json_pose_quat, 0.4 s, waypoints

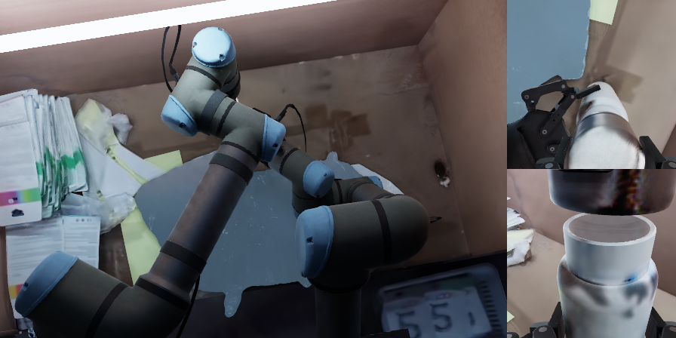R 665 -28 92, 72 60 -36, 64 -77 0, 66. L 662 -28 210, -1 0 -100, 94 34 -1, 61. Camera 224 -18 1405, 23 -4 -97, -17 -99 0
{"right": {"position": [0.665, -0.028, 0.092], "rotation": [0.191, -0.774, -0.282, -0.533], "gripper": 0.066}, "left": {"position": [0.662, -0.028, 0.210], "rotation": [0.002, -0.573, -0.819, 0.002], "gripper": 0.061}}

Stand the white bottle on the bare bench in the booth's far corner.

{"right": {"rotation": [0.192, -0.776, -0.281, -0.531], "gripper": 0.025}, "left": {"position": [0.662, -0.028, 0.206], "gripper": 0.022}}
